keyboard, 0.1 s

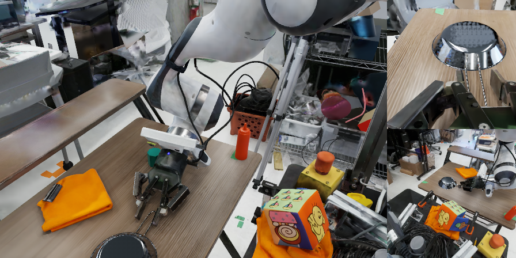R -103 543 463, -35 42 -84, -92 0 38, 39. Camera 563, 0 55 83, 100 0 0

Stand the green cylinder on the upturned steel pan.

> z31
